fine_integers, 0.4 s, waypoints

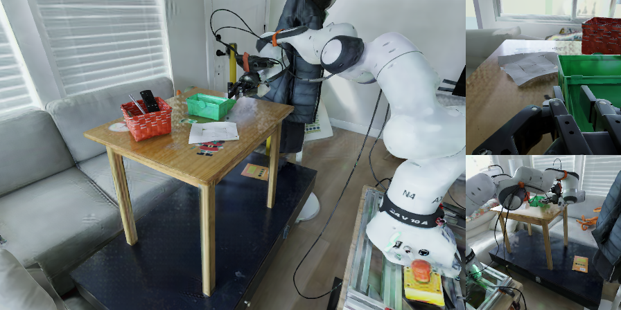R 622 -155 58, -5 99 -15, 100 5 1, 24. Camera 142 670 369, 43 -74 -52, -86 -51 0
62159,-15498,5783,-12726,-13538,-11098,2438

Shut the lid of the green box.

62210,-15505,4904,-12784,-13901,-11178,2381
